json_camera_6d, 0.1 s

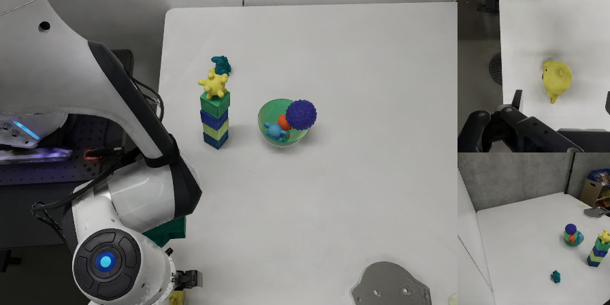R -126 273 608, 0 46 89, 100 -5 3, 88. Camera 789, 0 -46 -89
{"arm": {"position": [-0.126, 0.273, 0.608], "rotation": [-0.052, -0.885, 0.462, 0.999, -0.046, 0.025], "gripper": 0.088}}

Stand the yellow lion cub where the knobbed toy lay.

{"arm": {"position": [-0.126, 0.275, 0.609], "rotation": [-0.055, -0.884, 0.465, 0.998, -0.047, 0.029], "gripper": 0.088}}
